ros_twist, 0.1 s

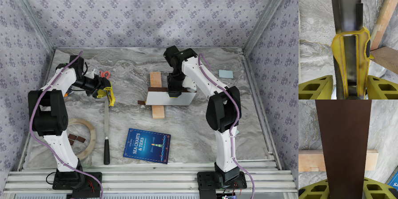R 373 -104 127, -1 12 -99, -100 -4 1, 22. L 389 199 113, 11 -68 -72, 31 -67 68, 35. Camera -144 3 971, 49 0 -87, 0 -100 0

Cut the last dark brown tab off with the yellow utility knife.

right_twist: {linear: {x: 0.000, y: 0.000, z: 0.000}, angular: {x: 0.00, y: 0.00, z: 0.00}}
right_gripper: {position: 0.000}
left_twist: {linear: {x: -0.124, y: -0.071, z: 0.025}, angular: {x: -0.65, y: 0.04, z: -0.08}}
left_gripper: {position: 0.000}
